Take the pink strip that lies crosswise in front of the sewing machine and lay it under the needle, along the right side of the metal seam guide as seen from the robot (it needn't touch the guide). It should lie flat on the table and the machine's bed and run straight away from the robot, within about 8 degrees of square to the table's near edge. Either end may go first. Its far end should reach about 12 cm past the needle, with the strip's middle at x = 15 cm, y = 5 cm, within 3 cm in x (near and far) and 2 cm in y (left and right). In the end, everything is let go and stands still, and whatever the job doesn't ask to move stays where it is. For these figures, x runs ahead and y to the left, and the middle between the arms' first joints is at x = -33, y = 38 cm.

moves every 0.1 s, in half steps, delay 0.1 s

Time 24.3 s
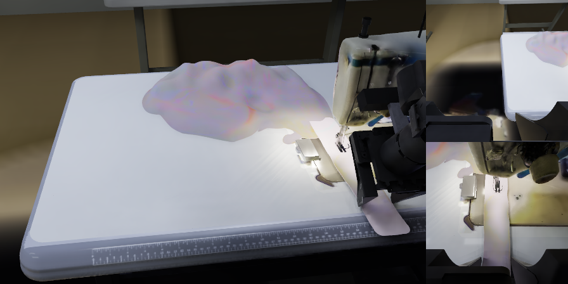C536 R569621374493583555599501511060 L419568349493565575600501508073

R500498504502500498509
R502484502502500498512
R502470498
R504438484510500501500
R505404468518500502500
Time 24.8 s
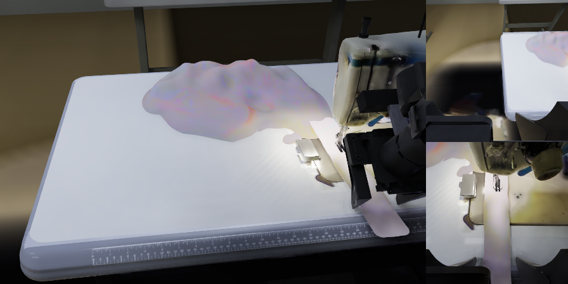C536 R569621374493584554599501511075 L419568349493565575600501508073

R506380460526500503500
R507382454528500503500
R502420458518498502500
R500458460506498503500
R497488468
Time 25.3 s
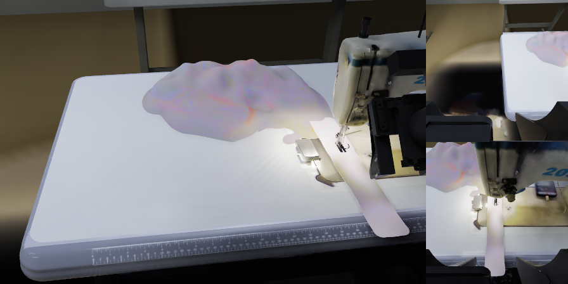C536 R570601369493572569599500510075 L419568349493565575600501508073

R497502474494498501500
R498500480
R498496484
R497492488
R499492488
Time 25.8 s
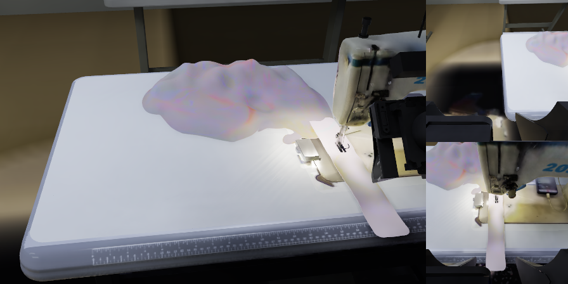C536 R570601367492573568599501511075 L419568349493565575600501508073

R499492490
R499496494
R500500496
hold
hold
